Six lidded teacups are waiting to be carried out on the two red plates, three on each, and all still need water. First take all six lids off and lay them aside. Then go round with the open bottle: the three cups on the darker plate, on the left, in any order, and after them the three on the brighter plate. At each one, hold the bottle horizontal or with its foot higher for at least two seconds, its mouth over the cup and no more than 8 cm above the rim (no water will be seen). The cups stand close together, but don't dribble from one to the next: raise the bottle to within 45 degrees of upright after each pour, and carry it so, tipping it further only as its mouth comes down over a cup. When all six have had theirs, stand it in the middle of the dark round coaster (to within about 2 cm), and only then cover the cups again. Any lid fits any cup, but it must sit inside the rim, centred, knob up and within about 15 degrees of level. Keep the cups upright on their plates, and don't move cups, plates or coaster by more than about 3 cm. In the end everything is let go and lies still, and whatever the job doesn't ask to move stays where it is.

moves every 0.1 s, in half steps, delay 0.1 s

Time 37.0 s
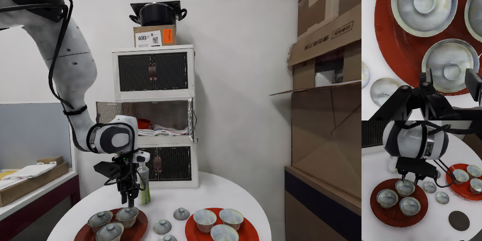C504 R444593398499600497423501564045e417442327

R495520519507504498500
R500524520507504498500
R501528521507504498500
R501530521507504498500
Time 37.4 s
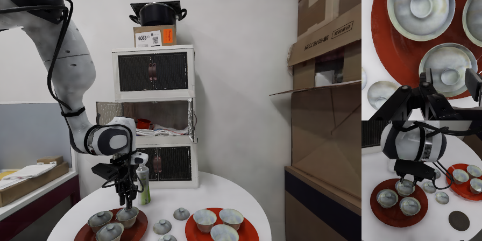C504 R443594397499600497423501564045e417442327

R501526521506504499500
R501520521506504499500
R502514524506504499500
R503510525507504501500
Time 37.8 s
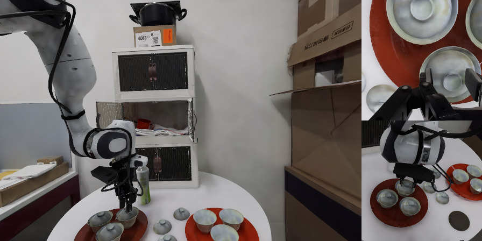C504 R443597397499600496423502564045e417443329

R502508527508504499500
R502508527508504499500
R503508522
R503508515
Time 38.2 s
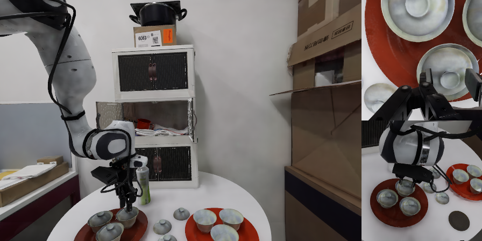C504 R443597398500600499424501565045e417444330

R504504511
R504502505
hold
hold
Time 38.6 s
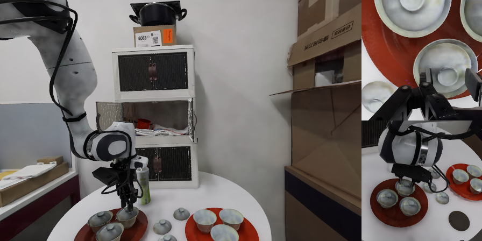C504 R443598400500600500425500566045e417445331

hold
hold
hold
hold
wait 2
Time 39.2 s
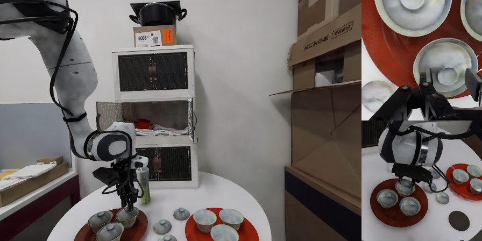C504 R443598400500600500424500565045e417445331

hold
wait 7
R500498497499500502460
R500498497499500502460
R500498497499500502460
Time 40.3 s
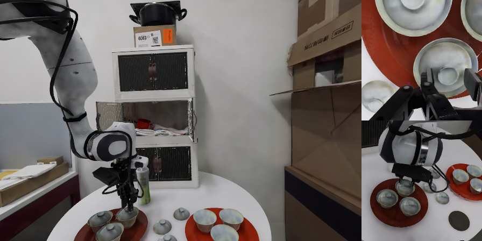C504 R443598400500600500424500565038e417445331

R497498498500500500467
R497498498498500499474
R497498498498500499475
R497474498498500499475
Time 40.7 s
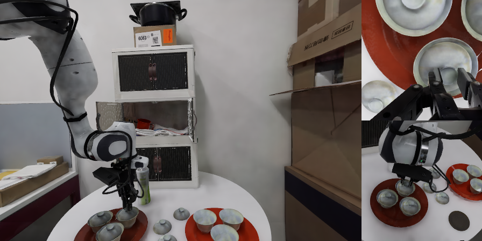C504 R443598400500600500424500565026e417445331

R497452498
R527434501
R560424501
R583442514
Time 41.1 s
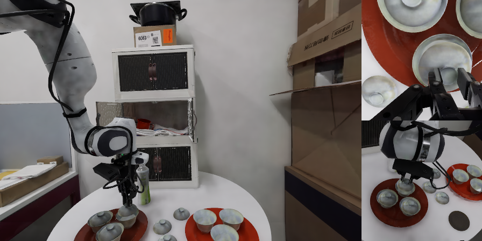C504 R444593401499600501424499565026e417443328

R592466531
R596488546
R571502539
R566514551494496498490
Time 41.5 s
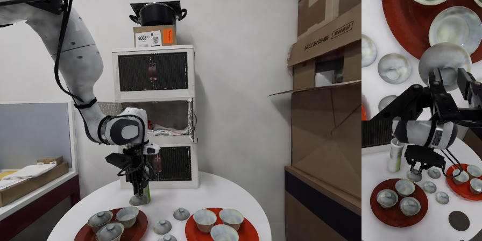C504 R456585404499600502425498566026e420441325

R565518563494496498490
R573520576494496498490
R559520564494498498490
R558536565
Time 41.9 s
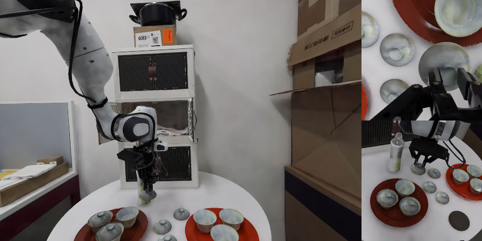C504 R464584411499600502425498566026e423445329

R557550570
R558558572
R546582561
R535602547
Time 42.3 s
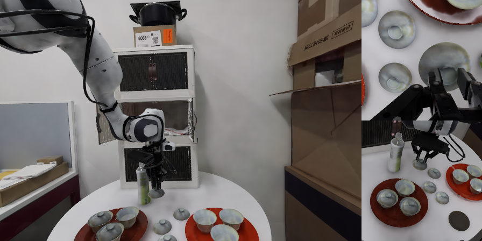C504 R471588418500600501425499566026e426451336

R522616534
R514614528
R512606527
R510580523
